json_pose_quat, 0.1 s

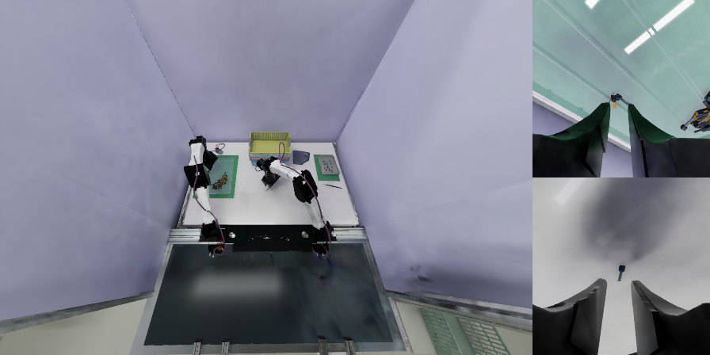R 321 -5 42, 12 -11 -99, -64 -77 1, 30. L 470 427 47, 10 -10 -99, -64 -77 1, 18. Camera -169 17 954, 52 -1 -85, -1 -100 1
{"right": {"position": [0.321, -0.005, 0.042], "rotation": [0.033, 0.937, -0.340, 0.075], "gripper": 0.030}, "left": {"position": [0.470, 0.427, 0.047], "rotation": [0.029, 0.937, -0.341, 0.066], "gripper": 0.018}}

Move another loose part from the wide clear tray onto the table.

{"right": {"position": [0.319, -0.008, 0.043], "rotation": [0.037, 0.937, -0.339, 0.074], "gripper": 0.031}, "left": {"position": [0.470, 0.427, 0.048], "rotation": [0.028, 0.938, -0.341, 0.066]}}
